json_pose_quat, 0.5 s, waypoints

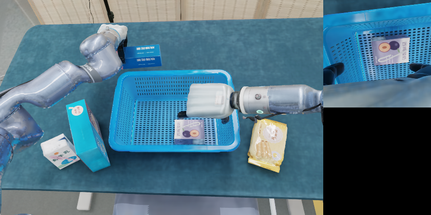R 341 -40 131, 2 1 -100, 7 100 2, 96, tips -12 73 136, -19 155 139, -24 80 87, -36 83 68, -53 81 63. L 565 209 125, -4 -17 -98, 99 10 -6, 46, tips 3 90 123, 19 130 142, 23 75 89, 35 81 71, 51 82 61. Camera 3 -1 712, 53 10 -84, 8 -99 -7
{"right": {"position": [0.341, -0.040, 0.131], "rotation": [0.012, 0.035, 0.999, 0.008], "gripper": 0.096, "thumb": [-0.012, 0.073, 0.136], "index": [-0.019, 0.155, 0.139], "middle": [-0.024, 0.080, 0.087], "ring": [-0.036, 0.083, 0.068], "little": [-0.053, 0.081, 0.063]}, "left": {"position": [0.565, 0.209, 0.125], "rotation": [0.043, 0.668, 0.739, -0.077], "gripper": 0.046, "thumb": [0.003, 0.090, 0.123], "index": [0.019, 0.130, 0.142], "middle": [0.023, 0.075, 0.089], "ring": [0.035, 0.081, 0.071], "little": [0.051, 0.082, 0.061]}}

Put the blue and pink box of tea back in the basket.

{"right": {"position": [0.338, -0.117, 0.137], "rotation": [0.009, 0.074, 0.997, 0.016], "gripper": 0.101, "thumb": [-0.012, 0.074, 0.136]}, "left": {"position": [0.538, 0.155, 0.164], "rotation": [0.040, 0.676, 0.732, -0.082], "gripper": 0.000}}
